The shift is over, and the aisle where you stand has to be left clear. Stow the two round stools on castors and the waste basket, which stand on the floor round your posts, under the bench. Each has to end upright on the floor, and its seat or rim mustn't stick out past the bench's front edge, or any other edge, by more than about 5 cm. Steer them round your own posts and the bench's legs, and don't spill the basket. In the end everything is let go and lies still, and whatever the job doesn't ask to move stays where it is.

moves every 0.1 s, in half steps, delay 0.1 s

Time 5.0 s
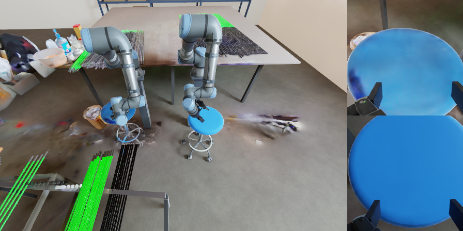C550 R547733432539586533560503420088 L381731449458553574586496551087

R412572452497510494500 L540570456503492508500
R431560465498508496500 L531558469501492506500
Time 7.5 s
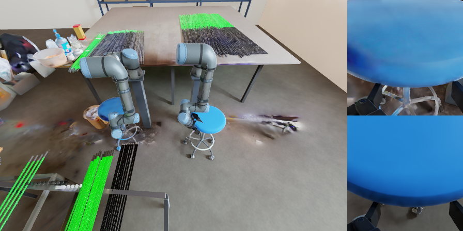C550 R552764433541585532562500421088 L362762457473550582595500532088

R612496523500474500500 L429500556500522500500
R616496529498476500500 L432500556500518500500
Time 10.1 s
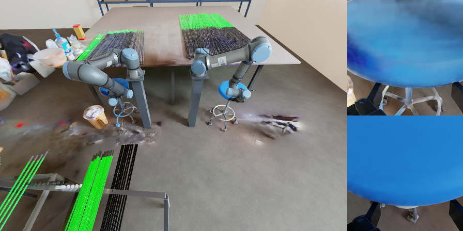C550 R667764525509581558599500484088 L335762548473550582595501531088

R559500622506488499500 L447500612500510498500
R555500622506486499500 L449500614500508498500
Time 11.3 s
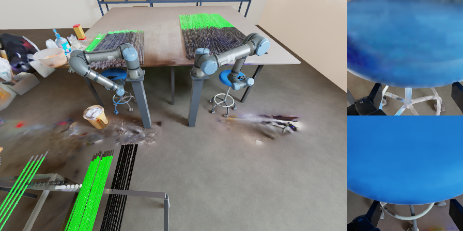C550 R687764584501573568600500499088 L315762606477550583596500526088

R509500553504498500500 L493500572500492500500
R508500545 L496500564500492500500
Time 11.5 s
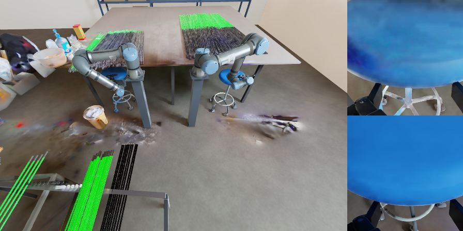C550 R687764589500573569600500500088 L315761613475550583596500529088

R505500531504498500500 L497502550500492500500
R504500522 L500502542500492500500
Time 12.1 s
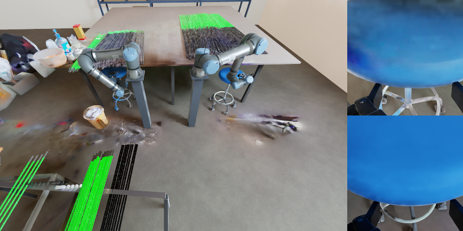C550 R688764594500571570600500500088 L314762622471550582594500533088

hold
hold
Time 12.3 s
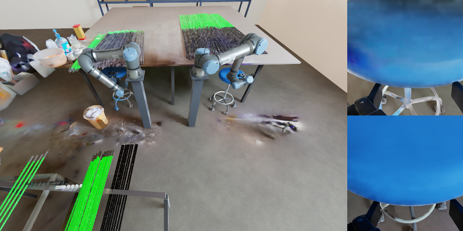C550 R688764594500571570600500500088 L314762622471550582594500533088

R499500490 L500504476498496500500
R500500480 L500506452496492498500
R500500454 L502516416492486497500
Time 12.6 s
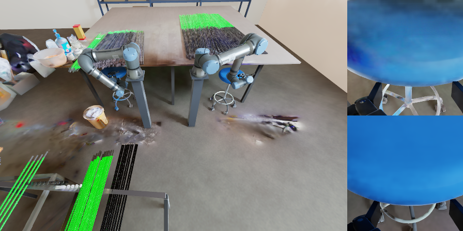C550 R688764592500571570600500501088 L314762619469551580594501535088

R502498440 L501522402488484495500
R503496426 L485538384486480497460
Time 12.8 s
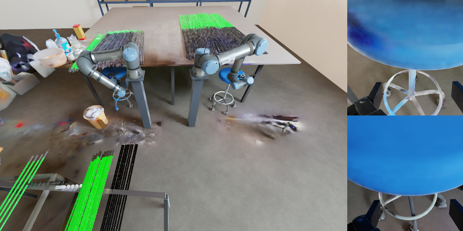C550 R688764587499571570600500501088 L314764610466554577592501540088

R501496428 L469550383486478499460
R500498432 L442568390488474501460
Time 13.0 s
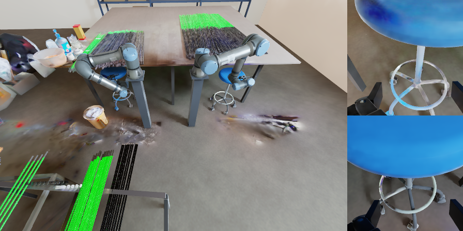C550 R688764581499571570600500501088 L312768599461557572589502546071

R502498440 L429576403490474503470
R502498456 L415580418492476503486
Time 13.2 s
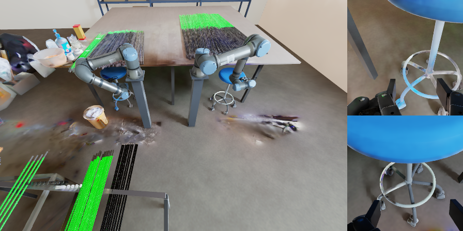C550 R688764576499571570600500501088 L307773592457559568586504551051

R503496470 L413582422493476505494
R501496486 L408584429495476506500
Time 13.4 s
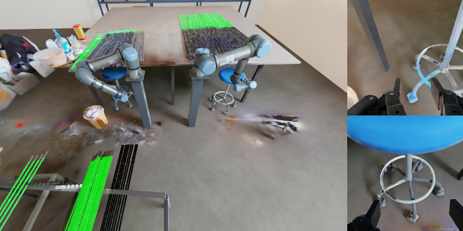C550 R688764572499571570600500501088 L298782583450560562581507559041

R501496494 L408586431495476506500
L410588433495478506500
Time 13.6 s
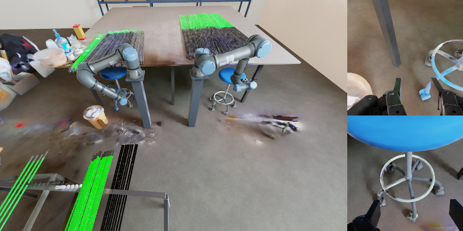C550 R688764572499571570600500501088 L289789577444560557576510565041

L412592431495480506500
L425590439498482504500
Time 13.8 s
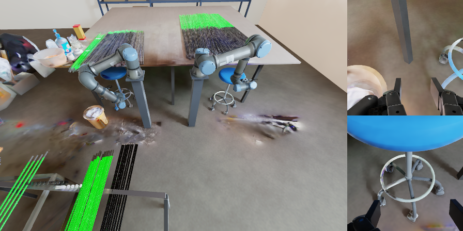C550 R688764572499571570600500501088 L281797571439560552571512569041

L433586445498484502500
L452572459498486500500
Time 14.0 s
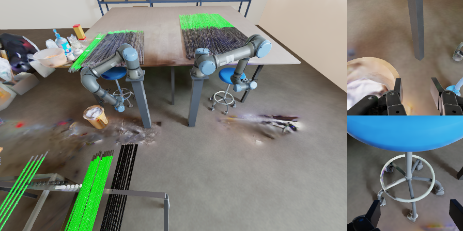C550 R688764572499571570600500501088 L275805566436559549567513573041

L461562466498490500500
L482534482
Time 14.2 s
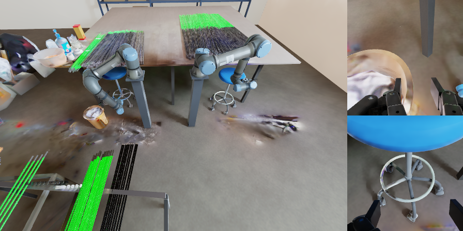C550 R688764572499571570600500501088 L271811562434560546565514575041

L493516493
hold
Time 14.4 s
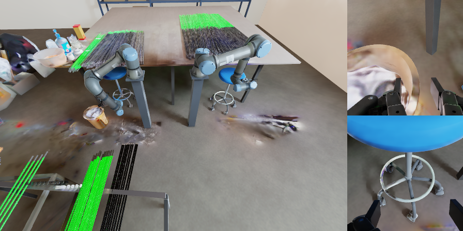C550 R688764571500571570600500501088 L270813562434560545564514575041

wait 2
L491510505500500500494
L483518508500500500494
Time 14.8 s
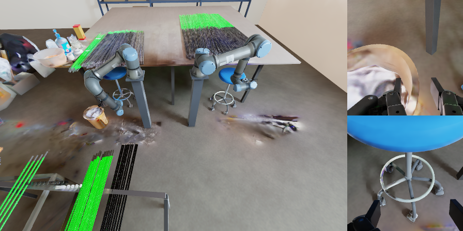C550 R688764571500571570600500501088 L269813561434560545564514576041

L476534516500500500494
L474544520
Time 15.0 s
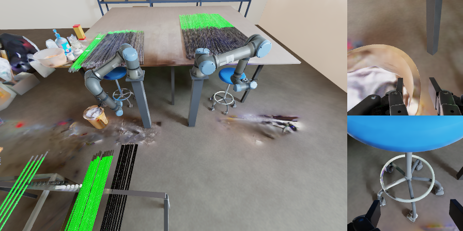C550 R688764571500571570600500501088 L267815562434560545564514576035

L472554521
L472556519
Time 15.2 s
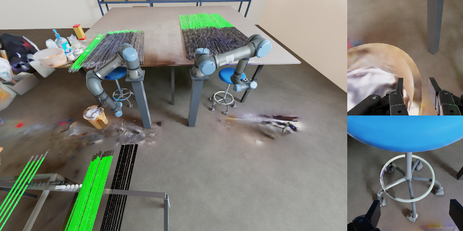C550 R688764571500571570600500501088 L264820564434560545564514576035

L478552518
L482548516
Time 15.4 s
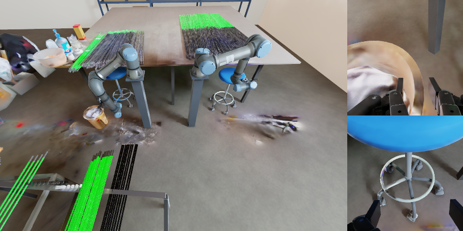C550 R688764571500571570600500501088 L262825566434560545564514576035

L489538513
L491532509
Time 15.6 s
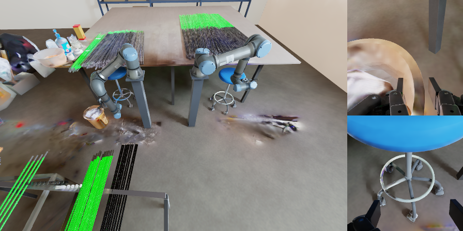C550 R688764571500571570600500501088 L260828567434560545564514575035

L495522506
L495518506
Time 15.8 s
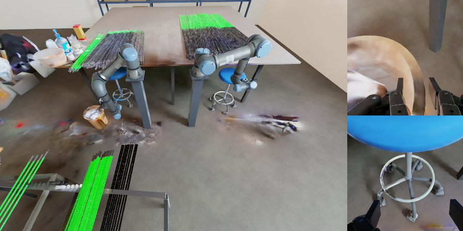C550 R688764571500571570600500501088 L260831567434560545564514576035

L500510504500502498479
L500504504500502498479
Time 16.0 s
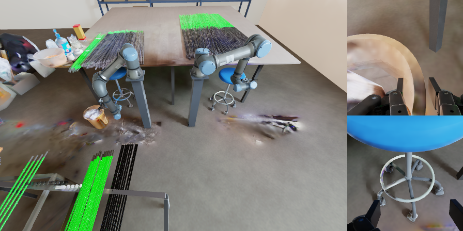C550 R688764571500571570600500501088 L259832568434560545564514576035

L502500502500502500465
L498496500500500500481
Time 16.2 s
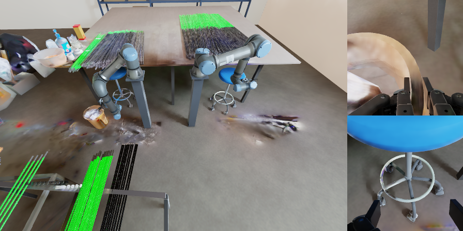C550 R688764571500571570600500501088 L260832568435560546565513575018

L498486500500500502481
L500476500500500500481
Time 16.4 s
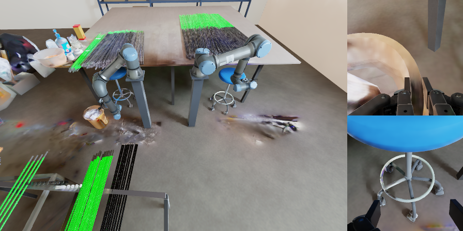C550 R688764571500571570600500501088 L260832568435561546565513575018

L496462500
L496456500
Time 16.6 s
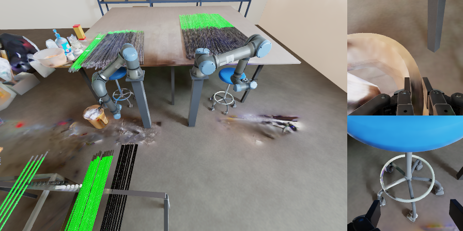C550 R688764571500571570600500501088 L260829568435561546565513575018

L496468500
L496484500
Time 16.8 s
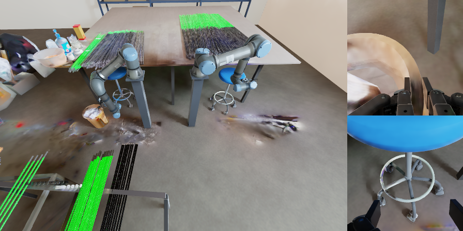C550 R688764571500571570600500501088 L260825568435560546565513575018

L498496500
hold
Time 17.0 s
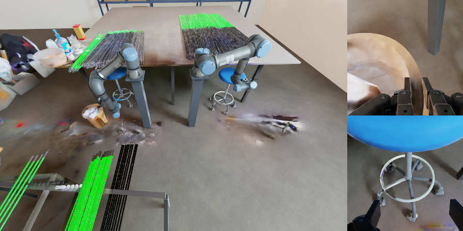C550 R688764571500571570600500501088 L260825568435560546565513575018

hold
hold
hold
